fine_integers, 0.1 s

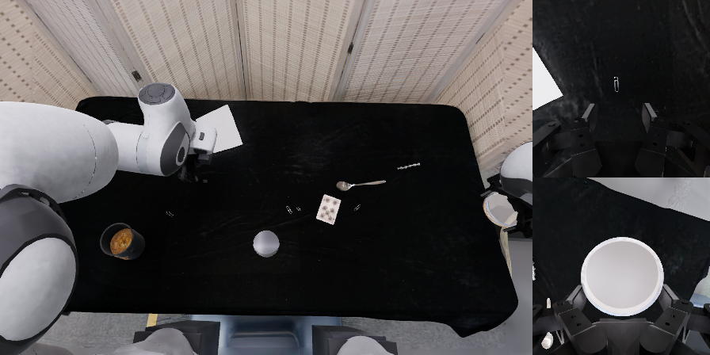R 358 -542 205, 0 0 -100, -95 -32 0, 81. L 495 221 102, -1 1 -100, -100 9 1, 51. Camera 133 -9 861, 41 2 -91, 4 -100 -1
35810,-54183,20533,25455,-18371,-35,8148,49504,22109,10191,21218,-23117,-178,5129

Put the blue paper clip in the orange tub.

35810,-54182,20533,25456,-18374,-43,4200,49918,21651,8730,21364,-23054,-70,3328
